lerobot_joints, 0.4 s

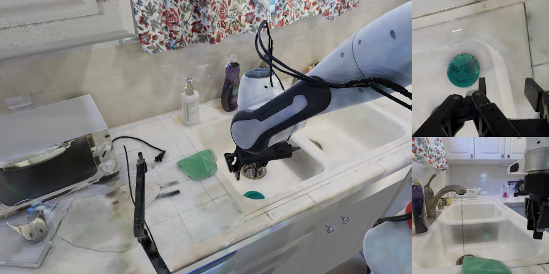R joints 11 -5 27 -146 4 141 22, 353 277 273, -1 1 -100, -22 98 1, 51. Camera -280 407 957, 77 -1 -64, -1 -100 0
{"j1.pos": 11.0, "j2.pos": -5.4, "j3.pos": 27.2, "j4.pos": -146.0, "j5.pos": 4.1, "j6.pos": 141.3, "j7.pos": 21.8, "grip.pos": 58}

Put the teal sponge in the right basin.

{"j1.pos": 10.0, "j2.pos": -5.6, "j3.pos": 26.4, "j4.pos": -146.2, "j5.pos": 4.2, "j6.pos": 141.4, "j7.pos": 21.7, "grip.pos": 0}
